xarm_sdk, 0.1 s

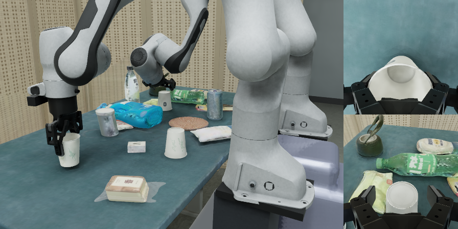R 555 -226 105, 20 -83 -53, -97 -24 1, 74. L 488 405 60, -1 0 -100, 24 -97 0, 66. Camera -196 990 428, 48 -83 -30, -86 -50 0
right.set_servo_cartesian([555.2, -226.1, 105.1, 179.4, -58.1, -75.8])
right.set_gripper_position(740)
left.set_servo_cartesian([487.6, 404.7, 60.3, -179.7, 0.5, 14.2])
left.set_gripper_position(656)

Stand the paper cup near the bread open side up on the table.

right.set_servo_cartesian([563.2, -258.8, 73.5, 179.9, -58.1, -76.1])
right.set_gripper_position(742)
left.set_servo_cartesian([488.7, 404.1, 48.3, -180.0, 0.3, 14.2])
left.set_gripper_position(654)
